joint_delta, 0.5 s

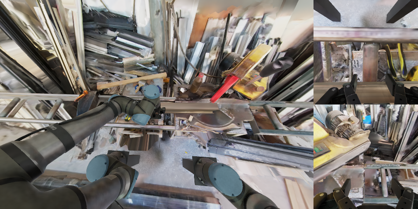R joints -130 -84 -91 -72 107 -37, 378 -695 437, 49 -3 -87, 0 -100 4, 88. L joints -110 -90 -126 -52 90 -202, 349 42 102, 0 0 -100, -4 100 0, 64. Camera 86 -14 777, 46 7 -89, 6 -100 -5

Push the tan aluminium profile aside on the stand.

L512469532499499539501
